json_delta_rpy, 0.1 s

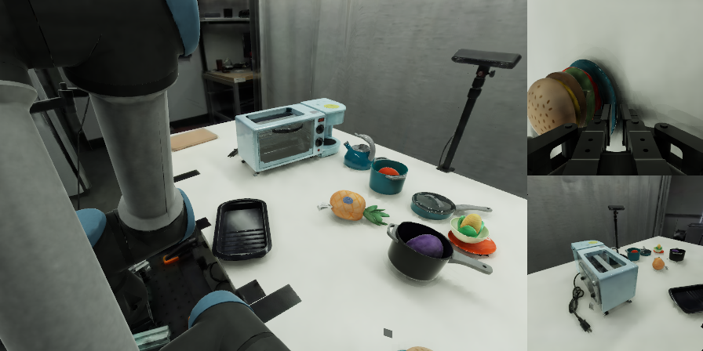R 346 -424 27, 68 -10 -73, -72 11 -68, 10. Camera 121 -479 512, 44 75 -50, 85 -53 -5

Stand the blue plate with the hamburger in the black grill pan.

{"arm": {"position": {"x": 0.7, "y": 0.1, "z": -0.8}}}
